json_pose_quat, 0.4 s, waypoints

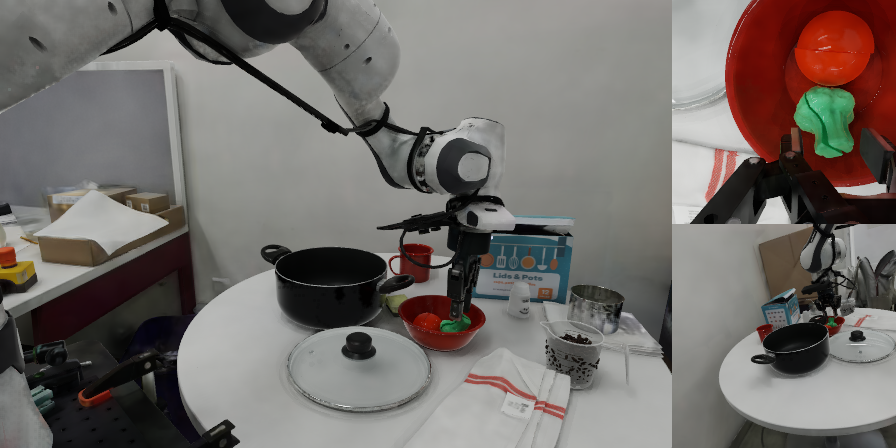R 699 -116 72, -11 -1 -99, 97 22 -11, 47. Camera 13 -484 440, 68 69 -26, 71 -70 0
{"arm": {"position": [0.699, -0.116, 0.072], "rotation": [0.042, -0.621, -0.781, 0.038], "gripper": 0.047}}

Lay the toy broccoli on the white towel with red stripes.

{"arm": {"position": [0.700, -0.120, 0.051], "rotation": [0.032, -0.621, -0.782, 0.040], "gripper": 0.048}}
